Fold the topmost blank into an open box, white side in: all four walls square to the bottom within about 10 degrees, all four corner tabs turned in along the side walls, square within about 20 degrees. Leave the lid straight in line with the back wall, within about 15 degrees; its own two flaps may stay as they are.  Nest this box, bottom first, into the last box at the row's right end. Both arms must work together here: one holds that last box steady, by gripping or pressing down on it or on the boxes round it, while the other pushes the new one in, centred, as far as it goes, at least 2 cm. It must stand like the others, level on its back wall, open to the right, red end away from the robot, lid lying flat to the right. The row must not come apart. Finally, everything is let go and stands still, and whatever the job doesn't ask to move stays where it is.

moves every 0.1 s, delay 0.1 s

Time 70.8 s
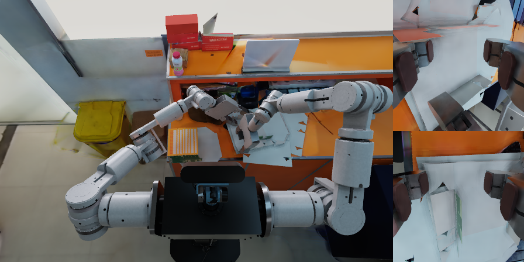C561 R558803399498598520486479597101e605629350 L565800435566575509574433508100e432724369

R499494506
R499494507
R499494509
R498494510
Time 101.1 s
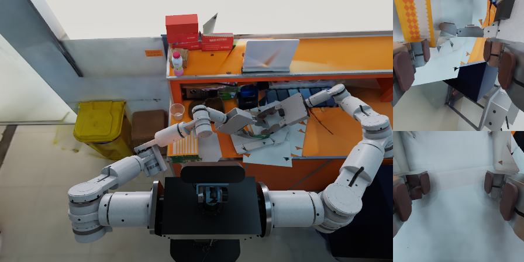C561 R595808429434575496496501600101e666689359 L581776404573566515565425513102e433744359

L509491502501500496500
L510491503501500496500
L510492501500500496500
L509492501500500497500
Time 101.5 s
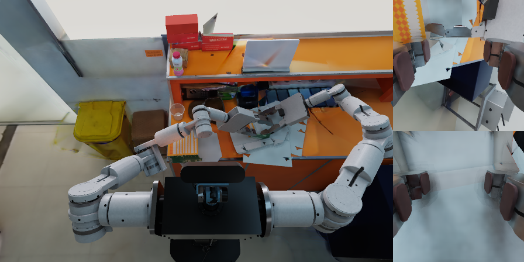C561 R595808429434575496496501600101e666689359 L585772405577562516561422511102e433743359

L504497500
hold
hold
hold
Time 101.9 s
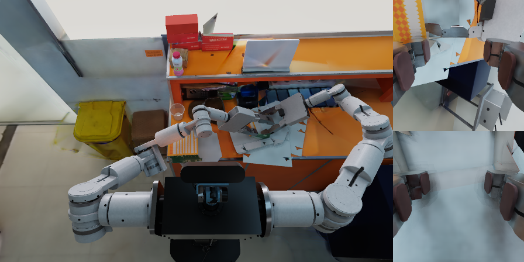C561 R595808429434575496496501600101e666690359 L585771406577561516560421512102e432745359

R501501500501499503500 L494500499501500498500
R502501500500499506500 L488500498501500497500
R502503499499500506500 L487501498500500497500
R502503499500500505500 L488507500
R501502499500500505500 L489510500
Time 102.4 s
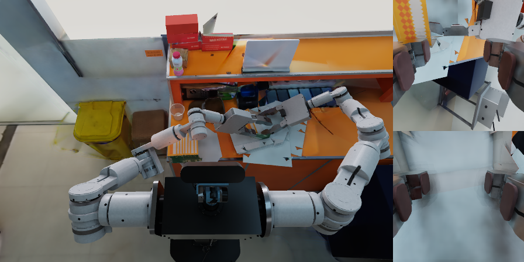C561 R595807429427568496495501600101e665697360 L582771404580558516557419511102e428749357

R501502500500500505500 L489510501
R502503499500499505500 L490510501
R501503499501499503500 L493507501
R501503500501500503500 L492507501
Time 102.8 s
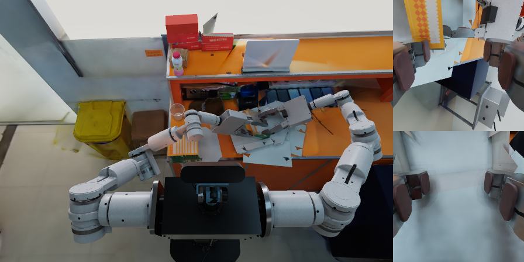C561 R596807429423563496495501600101e662705362 L578775405580558516557419511102e423752356

R502501500501499505500 L490508501
R501503499500499505500e481528508 L490509501
R500504500500500505500 L490510501e495510492
R500503499 L493507501e499508493
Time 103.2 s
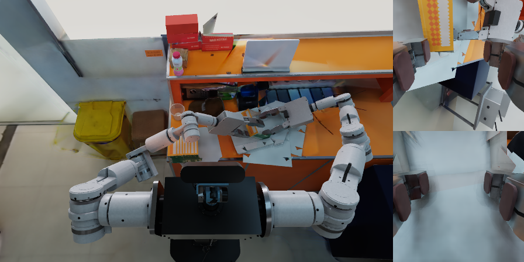C561 R596807429418557495495500600101e658713363 L574778405580558516557418511102e421754355

R500504499 L500507503
R501502500e493507502 L505508507
Re493507502 L506510509
R501503498 L505510509
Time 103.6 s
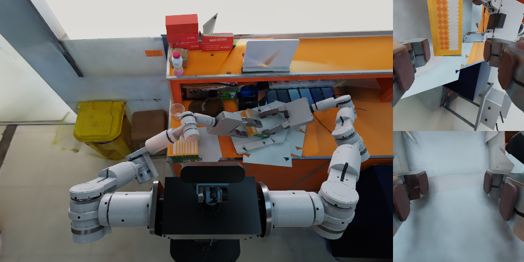C561 R596807430417556496495500600101e654717364 L573783407580558516557419511102e421756354

R501502499 L506509508
R501502500 L506509509
R501502499 L505507507
L506499505
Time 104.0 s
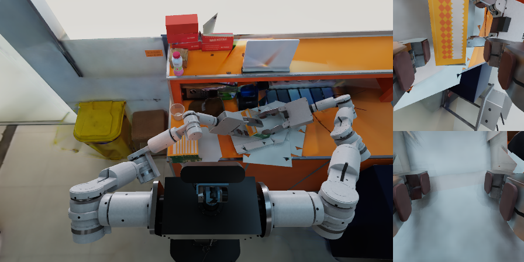C561 R596807429417556496495501600101e653718365 L576787411580558516557419511102e423755354

L507492506500500499500
L508490507501500498500
L508490506
L507492505500500498500
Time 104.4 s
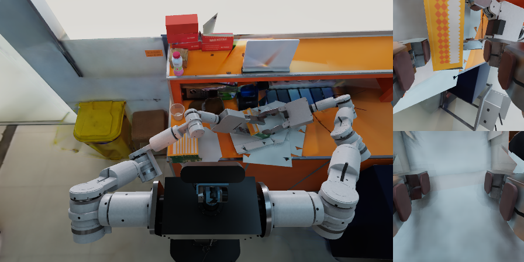C561 R596807429417556496495501600101e654718365 L579784413581557516556418511102e425753355

L506492505
L505493505500500499500
L505493504
L504494504501500499500
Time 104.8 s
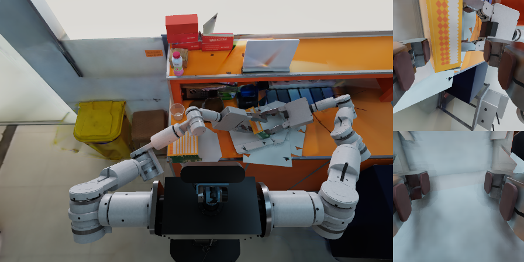C561 R596807429417556496495501600101e654718365 L582781415582555516554417511102e427751356

L503496503
L504498501500500499500e496497504
L505498501e496496504
L504498501500500499500
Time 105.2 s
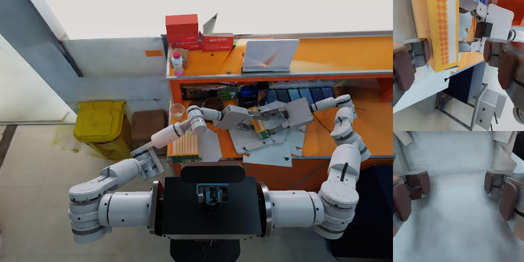C561 R596807429417556496495501600101e654718365 L584778416583553516553416510102e427750357

L504497500
L504498500500500499500
L503498501
L503498501500500499500
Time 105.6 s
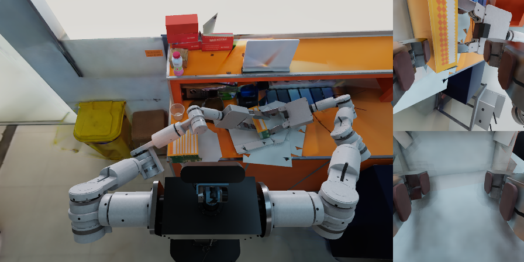C561 R596807429417556496495501600101e654718365 L585778417583553517552415510102e427750357

L503498500
L502498500
L502499501501500499500
L502499501
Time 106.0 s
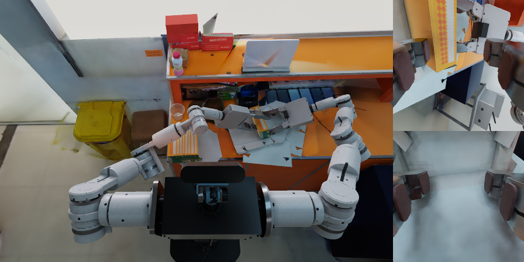C561 R596807429417556496495501600101e654718365 L586777417584552517551414510102e428749357

L502499500e497497503
L502498500e498496504
L502499500
L502499500500500499500
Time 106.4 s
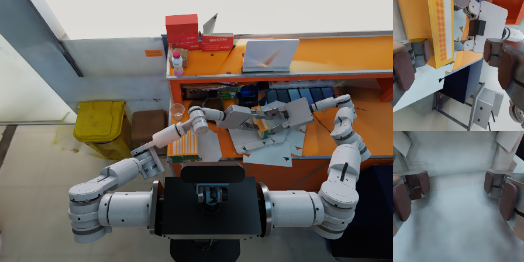C561 R596807429417556496495501600101e654718365 L588776416584551517550414509102e428749357

L502499501
L502499501
L502499500
L502499500
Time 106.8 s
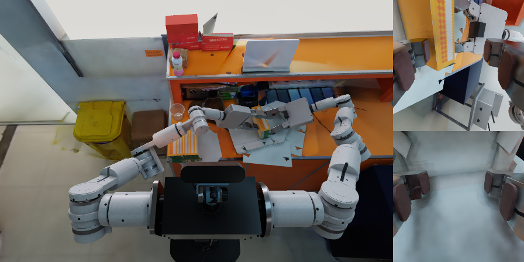C561 R596807429417556496495501600101e654718365 L588776417585551517550414510102e428749357

L502499500500500499500
hold
hold
hold
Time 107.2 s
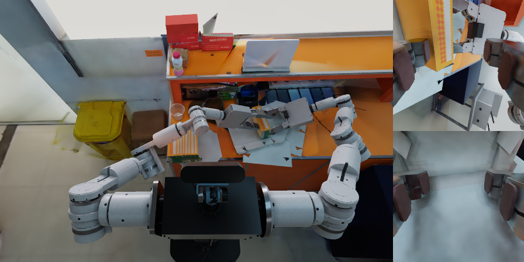C561 R596807429417556496495501600101e654718365 L588776417585550517549413509102e428749357

hold
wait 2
R500500500500500500500
R500500500
R499497501
